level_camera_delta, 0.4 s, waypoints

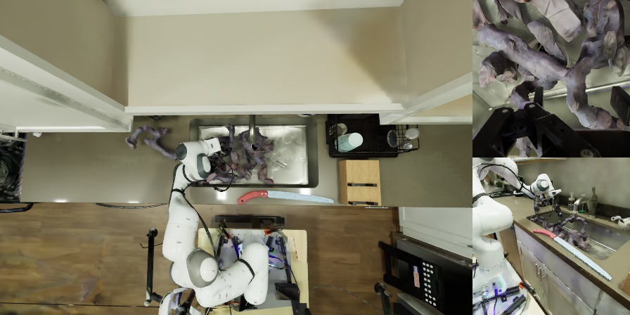R -126 1137 171, 45 87 19, -80 30 51, 71. Camera 1150, -6 99 10, 100 6 0

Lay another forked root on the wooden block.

R499500516502496498499
